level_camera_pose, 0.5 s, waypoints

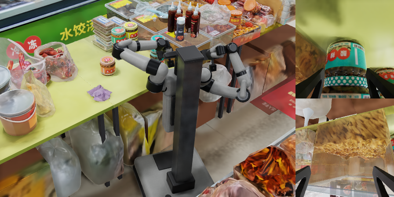R 367 1365 2147, -23 65 73, -96 0 -29, 89. L 100 1417 2204, -20 85 50, -93 1 -37, 60. Base. Camera 1515, 0 62 78, 100 0 0
R592841787477565573404500471089 L525854801480585550407501463060 B500500500

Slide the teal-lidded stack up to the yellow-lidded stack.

R592841787477565573404500470088 L522863808480585549408501462062
